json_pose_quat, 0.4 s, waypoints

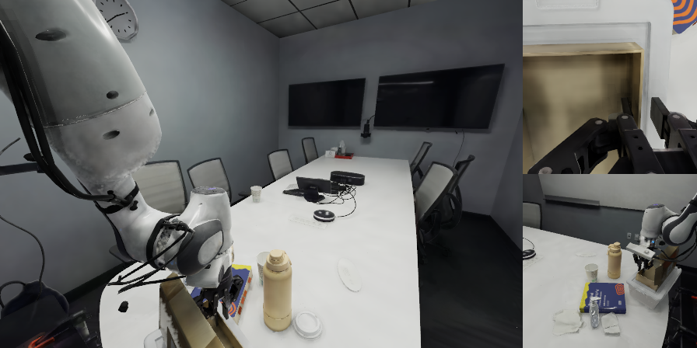R 401 -198 160, 1 1 -100, 94 -34 0, 25. Camera 104 -516 653, 81 52 -27, 53 -85 -1
{"arm": {"position": [0.401, -0.198, 0.160], "rotation": [0.002, -0.818, -0.575, -0.005], "gripper": 0.025}}

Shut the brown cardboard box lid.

{"arm": {"position": [0.400, -0.205, 0.271], "rotation": [0.001, -0.817, -0.577, 0.001], "gripper": 0.000}}
